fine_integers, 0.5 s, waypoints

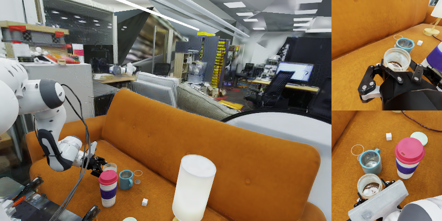R 586 158 72, 50 -69 -53, -80 -60 2, 87. Camera -60 -426 791, 88 34 -34, 38 -92 8
58584,15764,7191,21550,-10693,11868,8720

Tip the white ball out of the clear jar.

59110,15084,6529,21584,-10803,11731,8720
